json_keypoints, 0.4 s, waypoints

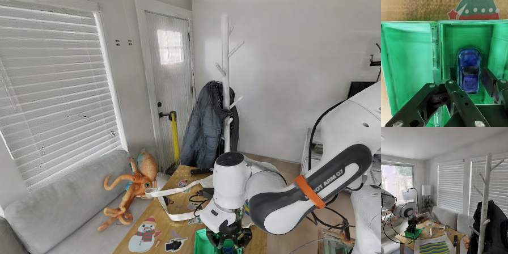R 396 188 36, 0 0 -100, -91 -41 0, 39. Camera 262 575 629, 50 -79 -37, -86 -51 -6
{"arm": {"points": [395.4, 187.3, 156.4, 422.5, 199.6, 36.5, 368.9, 175.4, 36.3]}}

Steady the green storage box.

{"arm": {"points": [396.7, 185.5, 165.4, 430.3, 201.3, 45.5, 363.7, 169.9, 45.4]}}
